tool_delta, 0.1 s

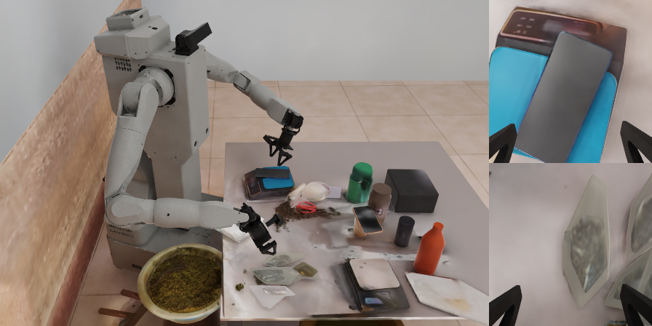R 93 1244 1250, 45 88 18, 37 0 -93, 84. L 151 1198 1784, -39 90 -18, -33 5 94, 89. Camera 1334, 0 56 83, 100 0 0

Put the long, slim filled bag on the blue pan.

R503506508499501499499 L492494499477491540500
